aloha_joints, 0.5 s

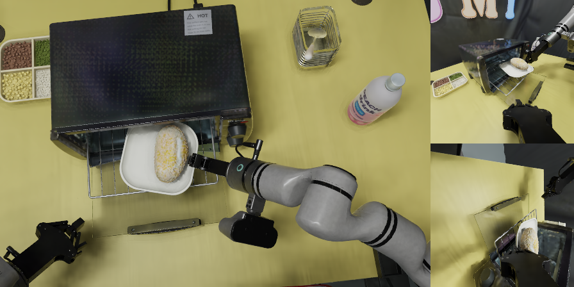R joints 29 115 -123 -107 -148 -68 76, 319 53 110, 34 56 -75, 18 75 64, 4. L joints 39 -91 85 103 76 62 -94, 213 279 112, 58 -53 -62, -67 -74 -1, 0. Camera 166 24 869, 24 -2 -97, -7 -100 0
[0.686, -1.584, 1.478, 1.790, 1.320, 1.076, -1.635, 0.00, 0.498, 2.005, -2.141, -1.864, -2.582, -1.189, 1.324, 0.07]

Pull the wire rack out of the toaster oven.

[0.686, -1.584, 1.478, 1.790, 1.320, 1.076, -1.635, 0.00, 0.586, 1.957, -2.164, -1.790, -2.536, -1.117, 1.367, 0.00]
